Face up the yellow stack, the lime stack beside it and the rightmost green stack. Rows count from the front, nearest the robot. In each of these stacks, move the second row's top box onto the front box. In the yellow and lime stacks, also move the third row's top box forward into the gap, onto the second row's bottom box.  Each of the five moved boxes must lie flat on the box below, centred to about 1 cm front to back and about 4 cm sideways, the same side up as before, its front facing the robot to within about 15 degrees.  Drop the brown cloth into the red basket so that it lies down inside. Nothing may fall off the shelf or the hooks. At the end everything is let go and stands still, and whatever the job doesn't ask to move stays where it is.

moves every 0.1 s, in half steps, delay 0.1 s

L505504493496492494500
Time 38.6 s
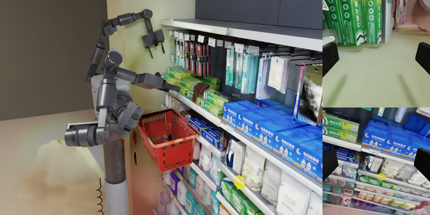C520 R516593566587537533544473415094e445610477 L495594798529595511411531467094e404534750

L511506489491484490500
L523512475483470478500
L532520463476458469500e451494478
L535526462472452463500e442496472
L536530465470450462500
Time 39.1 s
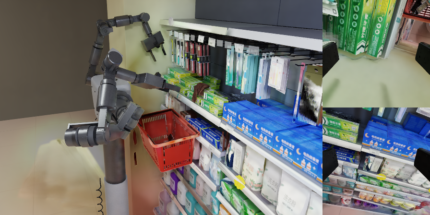C520 R516593566587537533544473415094e445610477 L500598791543590507430539441094e399534746

L529526475470448462500
L523524486470448462500
L522522494471448460500e457506461
L521524496471446460500e465508464
L521524496470448462500
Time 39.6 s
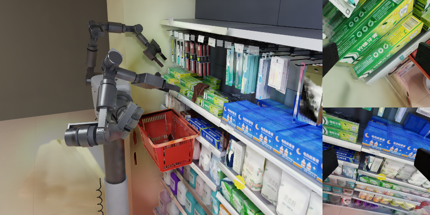C520 R516593566587537533544473415094e445610477 L507606786568572512482533407094e389536733

L520526497470448462500
L519528501472450463500
L517526500473452465500
L513518501480466475500
L510510502491482485500
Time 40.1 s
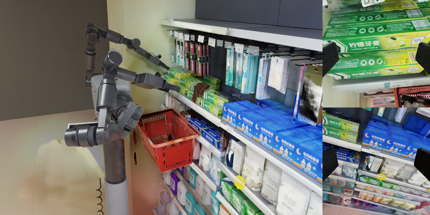C520 R516593566587537533544473415094e445610477 L512615784579552531534503406094e388540720

L506502502496492494500
hold
L503496503
L503496503
hold
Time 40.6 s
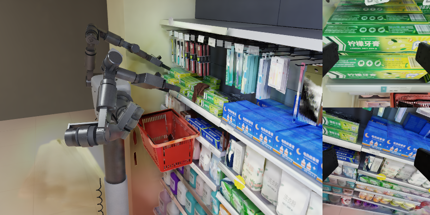C520 R516593566587537533544473415094e445610477 L512615785580551533538500407094e389540720

hold
hold
hold
hold
hold
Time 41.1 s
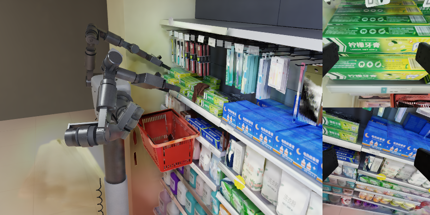C520 R516593566587537533544473415094e445610477 L512614785580551533538500407094e389540720

hold
hold
hold
hold
hold
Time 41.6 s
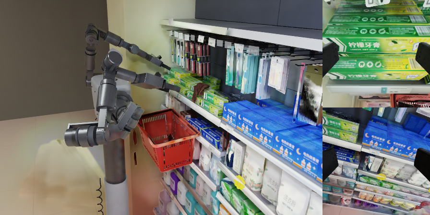C520 R516593566587537533544473415094e445610477 L513614785580551533538500407094e389540720

hold
hold
L509502504
L519504508501500498500
L543508515502500496500
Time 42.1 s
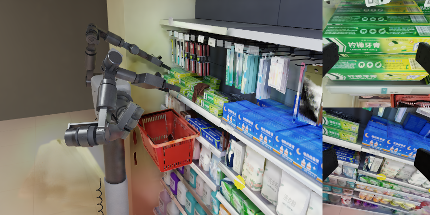C520 R516593566587537533544473415094e445610477 L514615786580550533538500407094e393540722

L564510524500502496500
L573512527500502496500
L575512528502502496500
L560512522
L545510516501502498500
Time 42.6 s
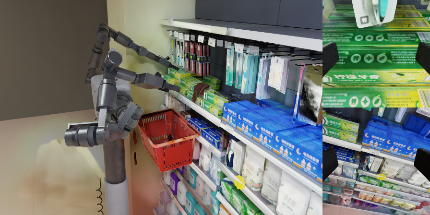C520 R516593566587537533544473415094e445610477 L532617792582547532536500407094e407539729

L525512508
L507518503
L498516499
L496514498
L496512498
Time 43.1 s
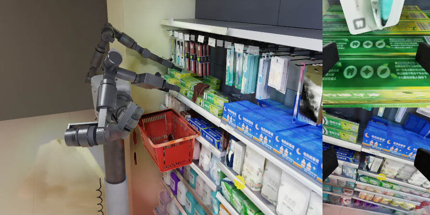C520 R516593566587537533544473415094e445610477 L535619793583545532536500407094e412539733

L496510498
L494506493e493496506
L492506488e488498502
L484506481
L477504476
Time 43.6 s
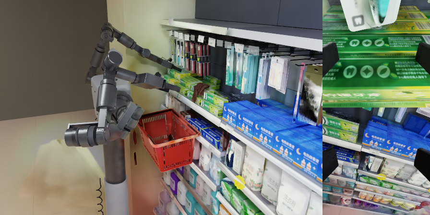C520 R516593566587537533544473415094e445610477 L534619792584544532536500407094e411539733

L469504481
L461504489499498502500
L461504495
L465506496e469492507
L476504497e476492512
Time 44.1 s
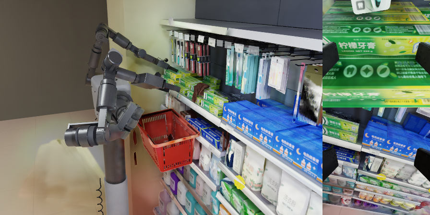C520 R516593566587537533544473415094e445610477 L526619789583544533537500407094e404539729

L484504498
L492494499
L500482500
L517476507502500494500
L532474513505500487500
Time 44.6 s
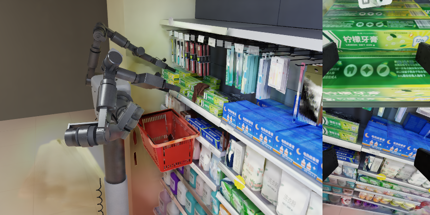C520 R516593566587537533544473415094e445610477 L523618789583545533537500407094e401538730

L535486514506500485500
L533496514507500488500
L519500508503500493500e514494545
L506502500e500494532
hold
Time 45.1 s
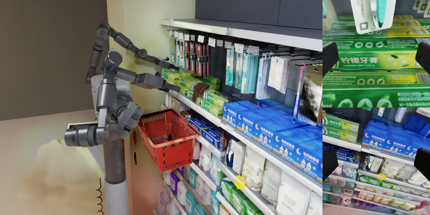C520 R516593566587537533544473415094e445610477 L530615792587535534537501407094e406537738

hold
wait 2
L511500505
L520502508502500496500
L544508520504500491500
L563514526505502487500e565508606
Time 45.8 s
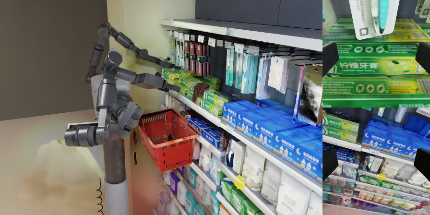C520 R516593566587537533544473415094e445610477 L534615793588533535537500407094e409537742

L557514523505502489500e558512608
L545512523500500489500
L524512510
L506516502
L498514499e502504531
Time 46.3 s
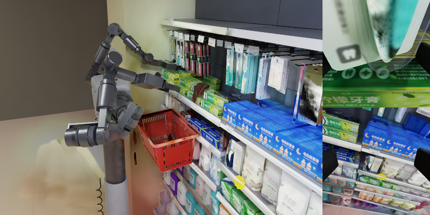C520 R516593566587537533544473415094e445610477 L545618797591524535536500407094e421540761

L496516498e502504538
L496512500
L496508500
L494506493
L494506489
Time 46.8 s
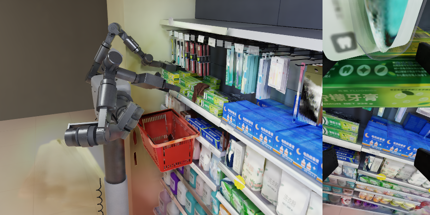C520 R516593566587537533544473415094e445610477 L544619797591522535536499407094e421540765

L485506483e490498509
L479504477e484496508
L471504482
L463504489
L464506494
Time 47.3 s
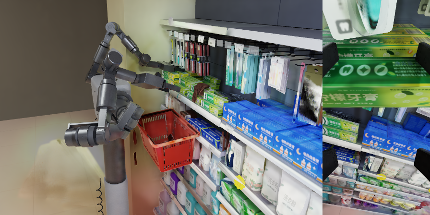C520 R516593566587537533544473415094e445610477 L539619793591522535536500407094e418539765

L467504495499498502500
L477506497
L484506498e488500523
L494494500e484498524
L500482500
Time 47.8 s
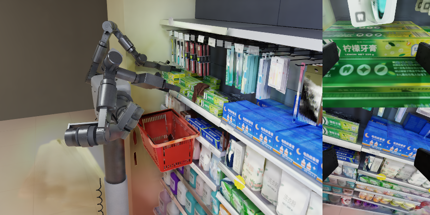C520 R516593566587537533544473415094e445610477 L533619792591523535537500407094e413538765

L502474501
L500470500
L500480500
L500494500
hold
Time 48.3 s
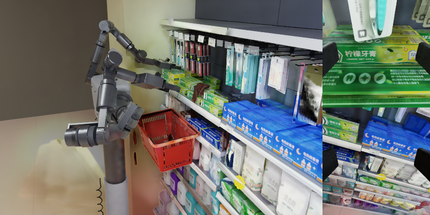C520 R516593566587537533544473415094e445610477 L533615792590524535536499407094e407536762

hold
L493498486498500504500
L485498474497500507500
L469492444494498515500
L455492419493498523500
L462488396491498522500e430512333
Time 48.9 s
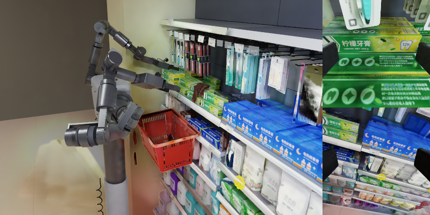C520 R516593566587537533544473415094e445610477 L526615781586537535537501407094e401535749

L472490387490496520500e443502460
L492500370489496511500e474500496
L504508357491498507500e497506480
L515512372
L521512385
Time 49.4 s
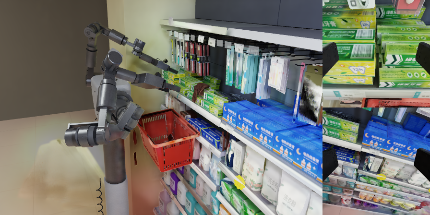C520 R516593566587537533544473415094e445610477 L525615754582546534539500408094e394537733

L523512391e535514471
L522512399e543512485
L516508429
L507506455
L503504482e515500510
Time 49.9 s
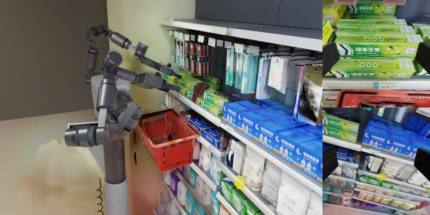C520 R516593566587537533544473415094e445610477 L530617730582546535539500408094e401540725

L502502494e512496518
hold
hold
hold
L515502506501502498500
L531506515
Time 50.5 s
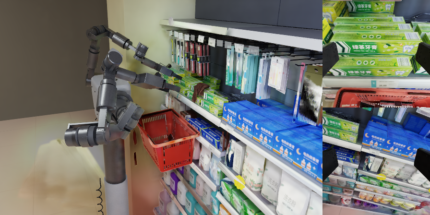C520 R516593566587537533544473415094e445610477 L531618729582546534539500408094e405540727

L560516529502502496500e567506536
L584522538e593510548
L576522535501502498500
L562518529499502497500
L533516514e544508540
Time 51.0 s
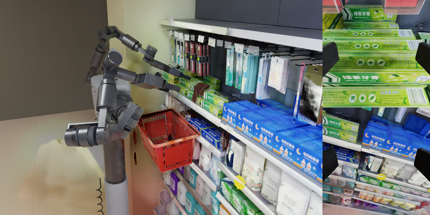C520 R516593566587537533544473415094e445610477 L549621737584543533537499407094e420543733

L509518504e534504544
L498516499
L496514498
L496510498e520504532
L496508498e524504547
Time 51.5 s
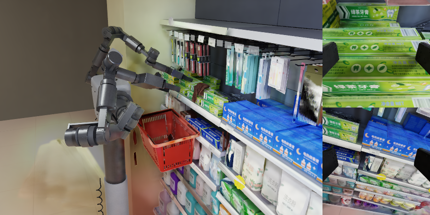C520 R516593566587537533544473415094e445610477 L550624737585542533537499407094e425544739

L490506503
L484504507
L473504502e502498531
L467504497e503498536
L466506493
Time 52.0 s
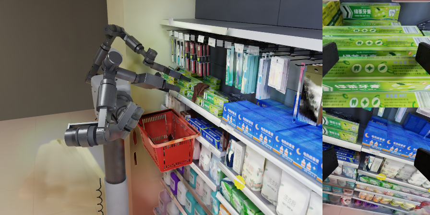C520 R516593566587537533544473415094e445610477 L546624738585541533537499407094e427543746

L466504488500498500500
L474502489e504502512
L483504493e515506528
L494494498
L500482500
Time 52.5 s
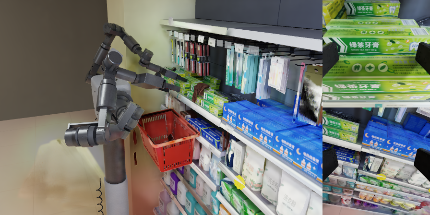C520 R516593566587537533544473415094e445610477 L540624736585541534537499407094e427543751

L516474502501498498500
L531470504502498496500e524510525
L535478505504500495500e534516529
L534492507
L518498503
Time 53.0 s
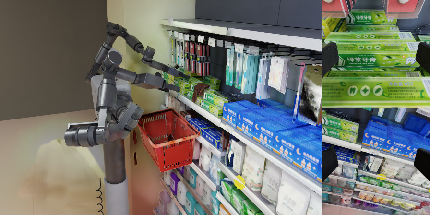C520 R516593566587537533544473415094e445610477 L545619736585539535538500407094e430545755

L504500502
hold
hold
L516506509502500496500
L533512520500500494500
L545518527502502494500
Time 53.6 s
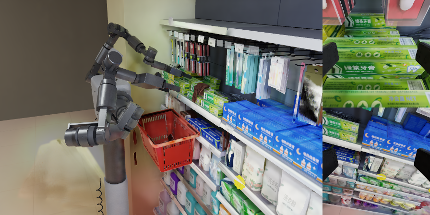C520 R516593566587537533544473415094e445610477 L549619738586537535538500407094e433546755

L551518534502502494500e548530535
L530520521e540526534
L508518507
L499514497
L496514498
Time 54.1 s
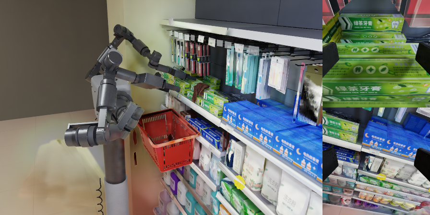C520 R516593566587537533544473415094e445610477 L557623743587534534537499407094e441551760

L496512498e518514520
L496508498e521516528
L494508493
L493506486
L482504482
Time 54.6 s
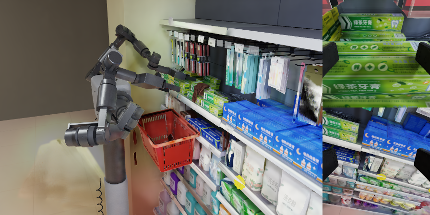C520 R516593566587537533544473415094e445610477 L556624742588533535537499407094e443553763

L472504478e501502503
L467504486e499500513
L463506496
L470504501
L480504501
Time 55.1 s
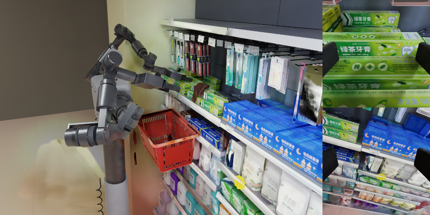C520 R516593566587537533544473415094e445610477 L549624738588533534537499407094e442552763

L491494501e500502517
L499482502e499502523
L501476503
L500470500
L500482500
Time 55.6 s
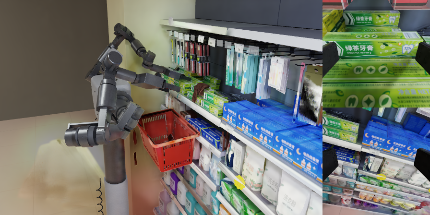C520 R516593566587537533544473415094e445609477 L547621738587534534537500407094e441552766

L500494500
hold
hold
R509500515501502503500 L489496495
R517500526501502507500 L476494490
R538502556503504514500 L445482482498496504500
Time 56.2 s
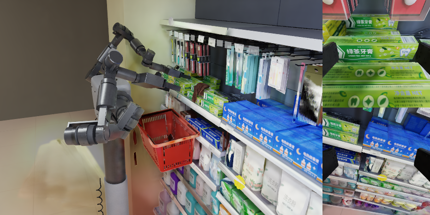C520 R517593567586538533544474414094e444605479 L545619738587534534537500407094e438550765

R557502583505506519500 L420474474498494506500
R568504603505508524500 L405464479498494506500
R573506612507510526500 L398458487498494504500
R575514613506510528500 L403456500498494504500
R575522613506508528500 L410458509498496504500
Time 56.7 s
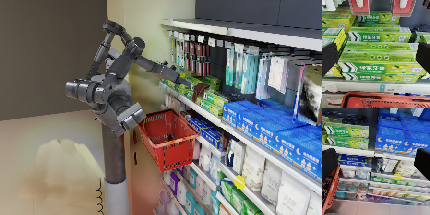C520 R532593592580552531542489410094e445573496 L523611733584539538541500409094e425543763

R573534612504504517500 L435470510e432478507
R574544610503500508500e553410608 L461482506499498502500e451484498
R569556606503498503500 L482492501
R569564601504498502500 L496496500
R562564592503496499500
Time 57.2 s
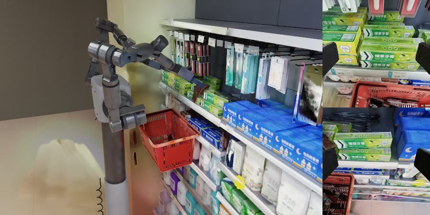C520 R553604624575558533541499409094e460546527 L511606735582541539543500410094e413539764

R556560585
R538542561500498500500
R524528538
R511512515
R503502503
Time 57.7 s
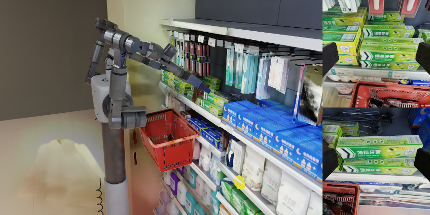C520 R562614637574557535542500409094e468538546 L511606735582541539543500410094e413539764

hold
hold
R509502504
R519506508
R542516515500498500500
R561522520
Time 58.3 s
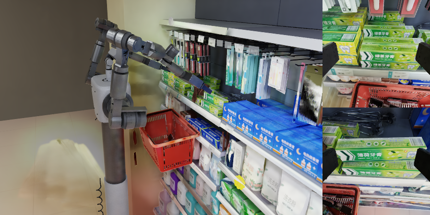C520 R565615639574557535543500410094e471537549 L511606735582541539543500410094e413539764

R569528522500496500500
R572530525
R559524520
R543518515
R523516507
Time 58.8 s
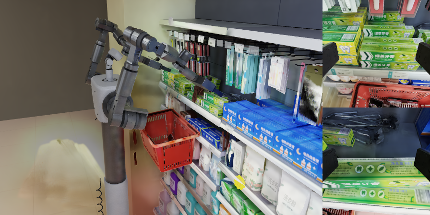C520 R583621645574557537545500411094e485538557 L511606735582541539543500410094e413539764

R506518502e511502505
R498516499
R496516498
R496512498
R496510498
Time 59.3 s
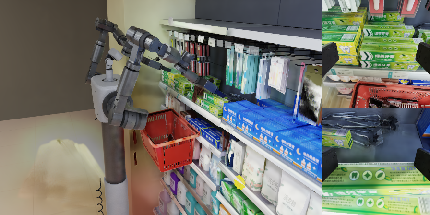C520 R584623645574556537545500411094e487538559 L511606735582541539543500410094e413539764

R491506494
R487506490499504502500
R479506487499508502500
R474504483499510502500
R476504484499508502500
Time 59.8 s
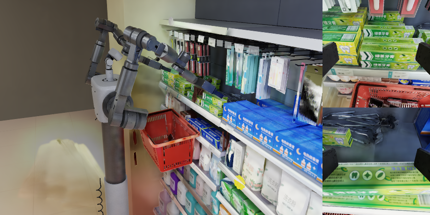C520 R580623643576556534541500409094e483537561 L511606735582541539543500410094e413539764

R484506487499508502500e469492518
R492494493e480496507
R497484497
R499478497
R501470498
